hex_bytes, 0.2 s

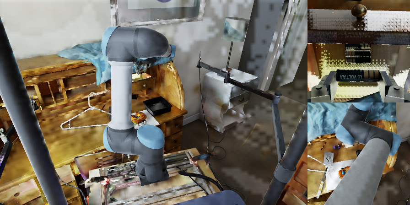R -90 522 1318, -21 93 31, -83 0 -56, 45. Camera 816, 0 51 86, 100 0 0

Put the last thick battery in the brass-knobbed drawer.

809800893800800800EED
